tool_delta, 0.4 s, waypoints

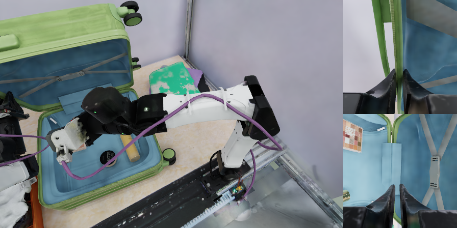R -254 436 318, -89 38 26, -23 -86 46, 8. L -523 436 400, -31 -50 80, 93 0 36, 7. Camera 753, 0 80 60, 100 0 0

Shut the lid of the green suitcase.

R473604445457481471492 L496505500498498499493
